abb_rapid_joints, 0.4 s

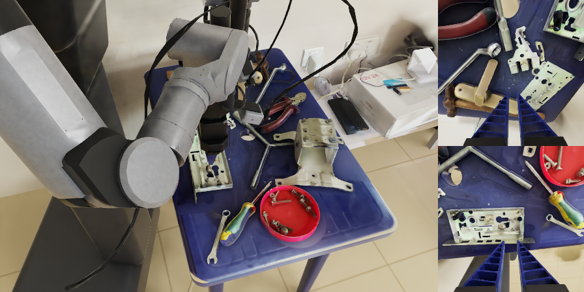R joints -41 -26 58 -110 -39 100 -29, 236 -55 86, 5 1 -100, 24 -97 0, 23. L joints -53 56 -75 -113 58 79 76, 249 209 78, -5 8 -100, -87 -50 0, 16. Camera 283 -532 705, -4 64 -77, 100 6 0
T_ROB_R: MoveAbsJ [-40.7,-25.9,58.0,-110.3,-38.6,100.0,-28.8], vmax, fine, tool0;
T_ROB_R: g_MoveTo 23.5;
T_ROB_L: MoveAbsJ [-53.1,56.4,-75.2,-113.4,57.7,78.9,75.6], vmax, fine, tool0;
T_ROB_L: g_MoveTo 15.7;

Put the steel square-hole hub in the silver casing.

Stop;
